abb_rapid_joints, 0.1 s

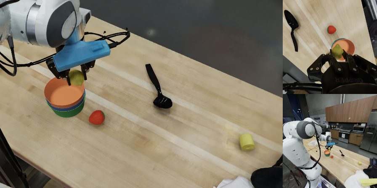R joints 0 -11 9 -142 2 130 -42, 442 62 123, -3 -1 -100, -75 67 2, 45. Camera -100 -360 897, 57 23 -79, 38 -93 0
MoveAbsJ [-0.4,-10.9,8.6,-142.1,1.9,130.3,-41.6], vmax, fine, tool0;
g_MoveTo 44.5;

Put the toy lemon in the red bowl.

MoveAbsJ [1.0,-9.8,11.0,-146.5,3.2,137.6,-35.4], vmax, fine, tool0;
g_MoveTo 3.9;
